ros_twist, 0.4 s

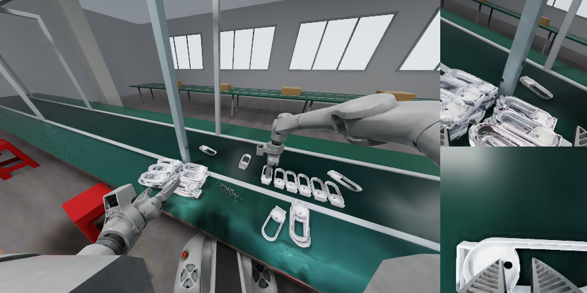R 457 -277 20, 0 1 -100, 94 -33 0, 26. L 215 256 207, 94 -2 -35, 10 -95 30, 119. Base. Camera -117 26 611, 84 0 -55, 0 -100 0

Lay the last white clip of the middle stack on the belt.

right_twist: {linear: {x: -0.009, y: -0.002, z: 0.086}, angular: {x: -0.03, y: 0.01, z: 0.35}}
right_gripper: {position: 0.033}
left_twist: {linear: {x: 0.000, y: 0.000, z: 0.000}, angular: {x: 0.00, y: 0.00, z: 0.00}}
left_gripper: {position: 0.118}
cmd_vel: {linear: {x: 0.000, y: 0.000}, angular: {z: 0.000}}
